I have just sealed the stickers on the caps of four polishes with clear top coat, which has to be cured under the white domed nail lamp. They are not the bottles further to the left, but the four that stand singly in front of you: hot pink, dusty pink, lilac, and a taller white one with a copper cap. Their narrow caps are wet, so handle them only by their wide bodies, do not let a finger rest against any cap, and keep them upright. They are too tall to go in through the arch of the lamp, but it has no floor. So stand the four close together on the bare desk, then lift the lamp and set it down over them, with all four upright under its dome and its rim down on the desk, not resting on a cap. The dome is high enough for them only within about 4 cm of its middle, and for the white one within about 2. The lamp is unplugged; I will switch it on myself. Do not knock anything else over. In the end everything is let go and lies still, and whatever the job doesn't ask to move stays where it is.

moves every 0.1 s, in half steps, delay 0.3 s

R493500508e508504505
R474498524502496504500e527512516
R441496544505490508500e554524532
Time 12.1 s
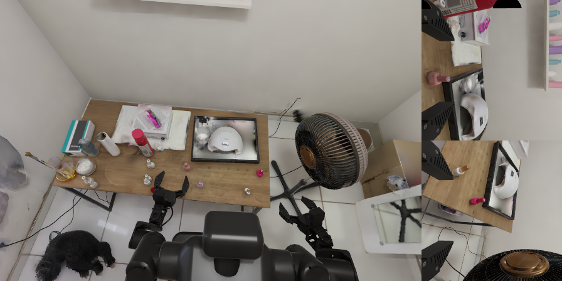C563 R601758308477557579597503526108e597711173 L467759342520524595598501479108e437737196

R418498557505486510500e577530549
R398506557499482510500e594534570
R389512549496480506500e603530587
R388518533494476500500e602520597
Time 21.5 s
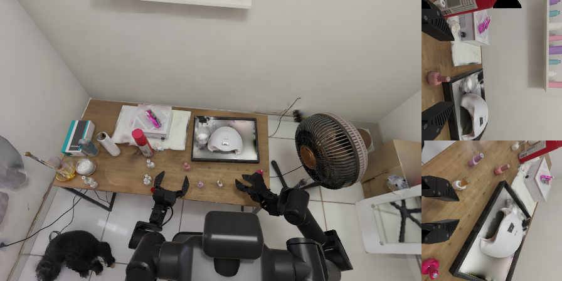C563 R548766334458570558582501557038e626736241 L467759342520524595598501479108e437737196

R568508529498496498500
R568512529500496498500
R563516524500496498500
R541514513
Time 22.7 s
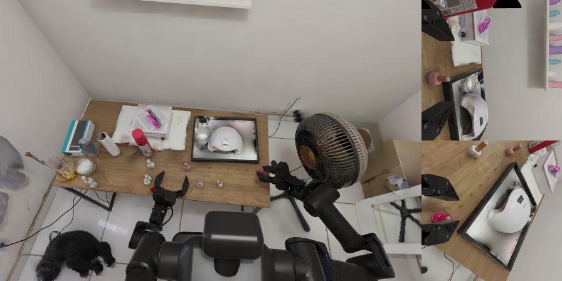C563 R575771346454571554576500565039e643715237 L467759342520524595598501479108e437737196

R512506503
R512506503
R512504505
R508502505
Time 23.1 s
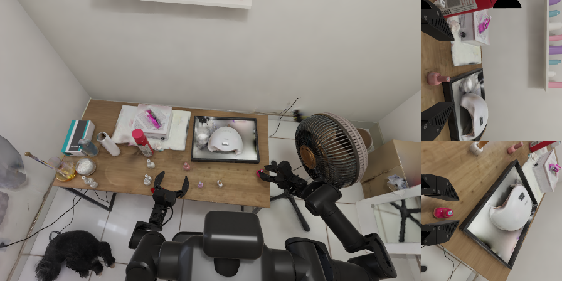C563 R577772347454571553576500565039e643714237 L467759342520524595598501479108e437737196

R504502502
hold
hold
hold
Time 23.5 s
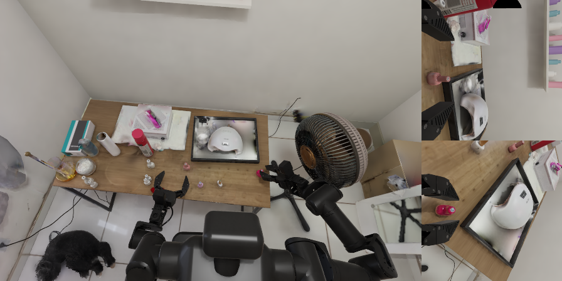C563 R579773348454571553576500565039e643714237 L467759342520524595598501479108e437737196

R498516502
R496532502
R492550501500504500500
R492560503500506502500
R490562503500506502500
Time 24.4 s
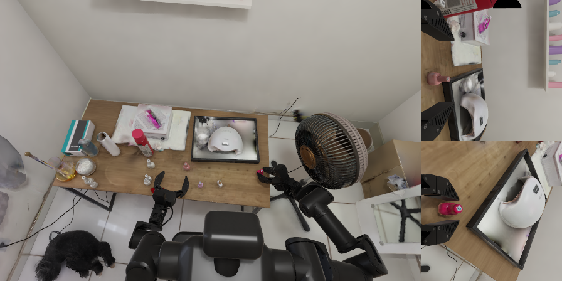C563 R578787349457571556578499562039e640720237 L467759342520524595598501479108e437737196

R498504502500502500493
R498498500500500500486
R496498498500500500486
R486482495500498502488
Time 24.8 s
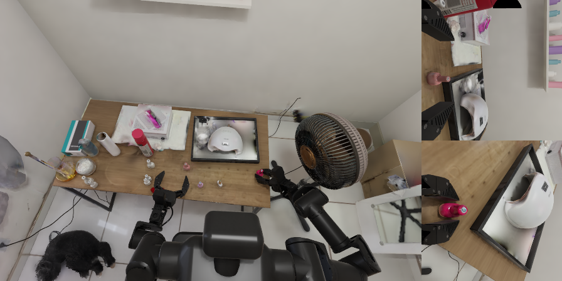C563 R577792349457571556579500561037e637723237 L467759342520524595598501479108e437737196

R477468490500498502493
R461476485502494500493
R443490478502490498493
R434500472500486500490
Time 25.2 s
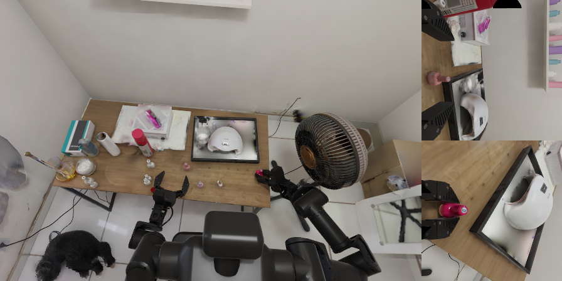C563 R575790348456571555579501561026e637723237 L467759342520524595598501479108e437737196

R430496473500484502490
R431496475500482500504
R431496475500480500500
R431496475502478500490
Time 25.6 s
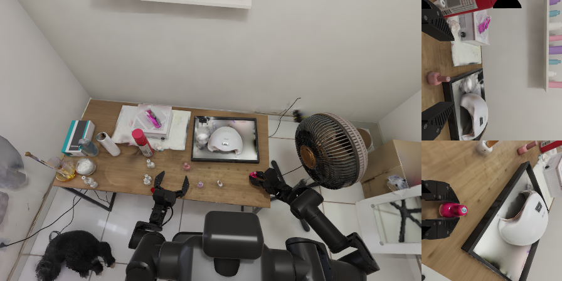C563 R563789343452571552573500568026e637724239 L467759342520524595598501479108e437737196

R432496473502478500490
R432496473500478502504
R435496476500480502500
R461496485500488500490
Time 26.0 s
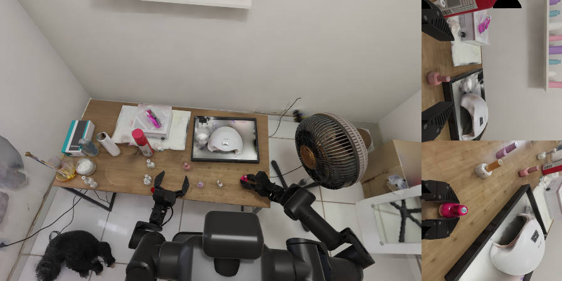C563 R550789338445571544563500578026e635726242 L467759342520524595598501479108e437737196

R465496488500490500490
R465498488502492500504
R461498485502492500500
R469498488500494500490
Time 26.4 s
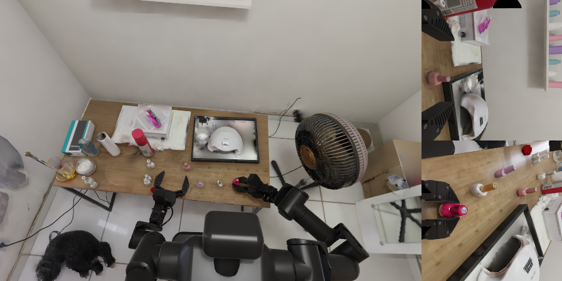C563 R541789334441571538554500584026e633728246 L467759342520524595598501479108e437737196

R474496492
R480498493500498500504
R484500493
R486498497502498500490
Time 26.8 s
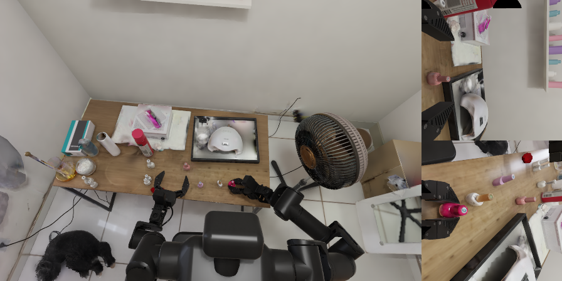C563 R535789331439571536551500586026e631730247 L467759342520524595598501479108e437737196

R486498497
R486498495500498502504
R486498495
R490498497500500500490
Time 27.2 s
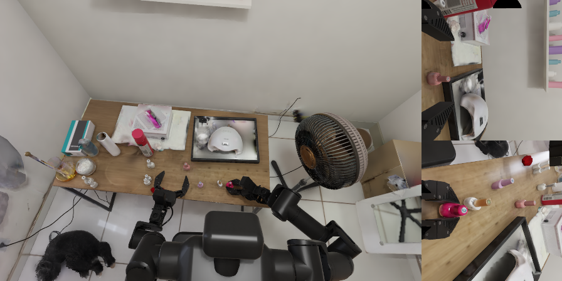C563 R533790330439571535550500587026e630731248 L467759342520524595598501479108e437737196

R494498500
R496496500502500500504
hold
R498498500500500500490
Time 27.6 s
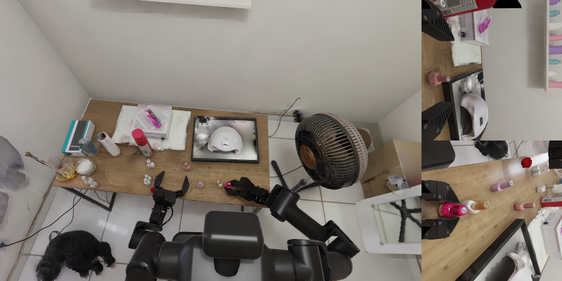C563 R531790329439571535550500587026e629732248 L467759342520524595598501479108e437737196

hold
R498498500500500500504
hold
R500500500500500500490
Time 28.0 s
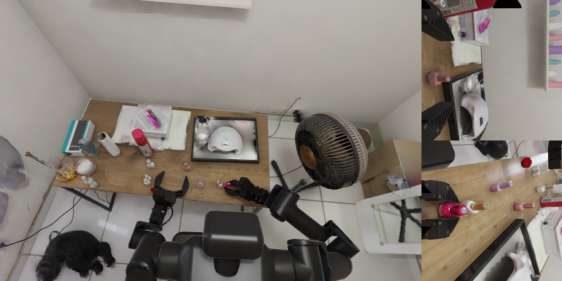C563 R531790329439571535550500587026e629732248 L467759342520524595598501479108e437737196

hold
R500500500500500500504
R498506500
R494510498500500500490
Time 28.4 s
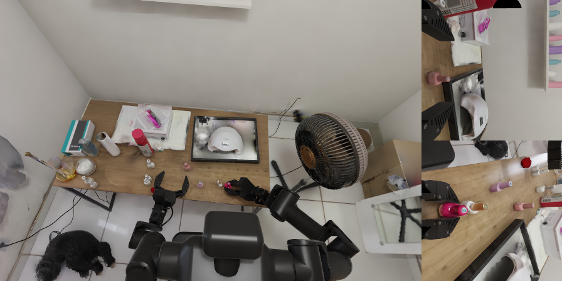C563 R530789329439571535550500587026e629732248 L467759342520524595598501479108e437737196

R494514496 Le463490508
R494512496500500500504 Le453488509
R498510498500500500516 L502504498
R500506500500500500515
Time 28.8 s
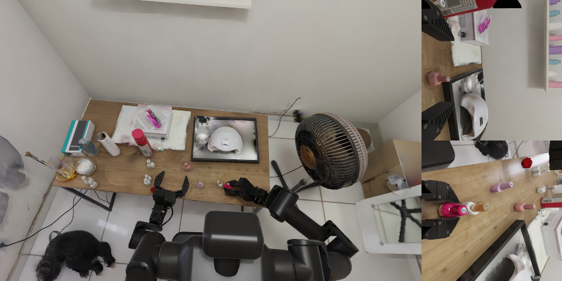C563 R529791329439571535549500587026e629733248 L466758342520524595598501479108e436736196

R502504498500500500513 L512508495492494501493
R502504498500500500505 L527514490486488503493e481498509
R510484495 L543510485482488501486e487504513
R521466489 L549514483480488501486
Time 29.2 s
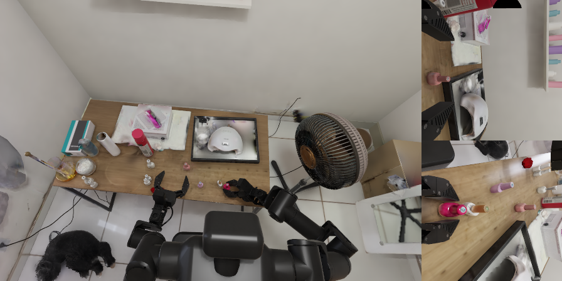C563 R529791329439571535549500587038e629733248 L467759342519526595598501480108e433736197

R538450494504500504515 L549512483480486501486
R550450495505500508515 L551512483480486499486
R540472497504502504511 L535502490490492499490e498520528
R540478497504502504520 L535504490488490499486e500524534
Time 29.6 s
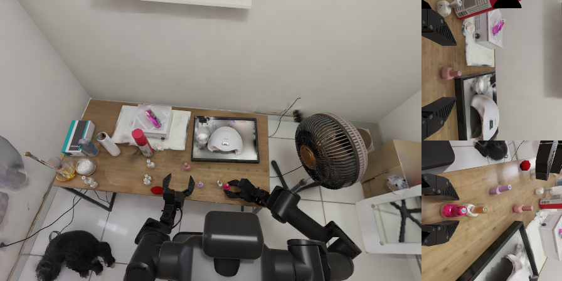C563 R532785327437569535549500587044e632729246 L474765338507542591600501492091e435739200

R546468499505500510517 L537516484482486501488
R562468504505500508527 L553514483480486497486
R564476504503502508520 L549514483480486499486
R542488503502502504513 L533506490488492499490e520522535
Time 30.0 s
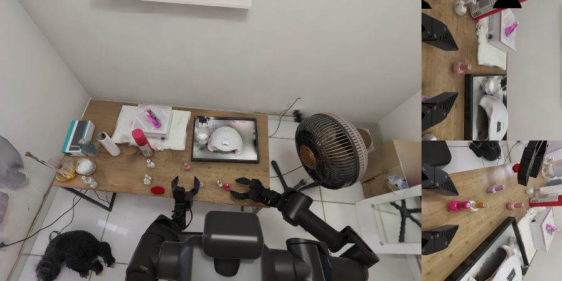C563 R540777327433563538549500587066e640719240 L481768335498552585600501502076e442745205

R536494500502500502518 L525504492490494497486e502518534
R532484502504500504515 L515512491490492501488
R536488504502502502511 L521512491490494501492
R528492502500500502505 L519512491490496501500
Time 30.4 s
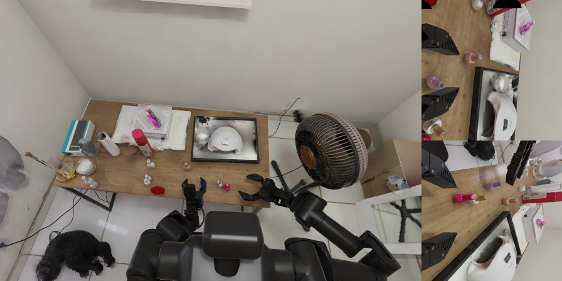C563 R549773328430559540549500587088e646708236 L488770333492562578599499510061e454750210

R524492502502500502510 L514508493492496499492e501510522
R520494503502500502509e501492488 L511506493494496500493e484510523
R516496501500500502508e499500488 L502508496496496504494
R514494505 L504508494
